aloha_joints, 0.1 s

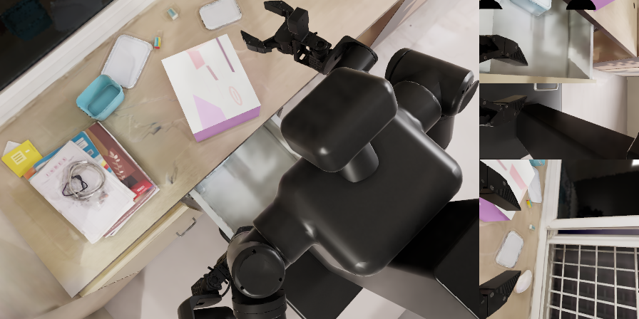R joints 25 -8 -4 -138 -8 33 6, 476 -233 367, 95 14 -28, 15 -99 2, 108. L joints 76 35 20 -123 -15 -24 -54, 0 191 193, 1 -71 -71, -100 -1 0, 60. Camera 63 207 1296, 13 -13 -98, -70 -72 0
[1.321, 0.604, 0.346, -2.139, -0.265, -0.427, -0.949, 0.56, 0.442, -0.147, -0.078, -2.410, -0.132, 0.578, 0.106, 1.00]

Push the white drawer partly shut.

[1.242, 0.612, 0.258, -2.070, -0.314, -0.425, -0.920, 0.42, 0.442, -0.147, -0.078, -2.410, -0.132, 0.578, 0.106, 1.00]
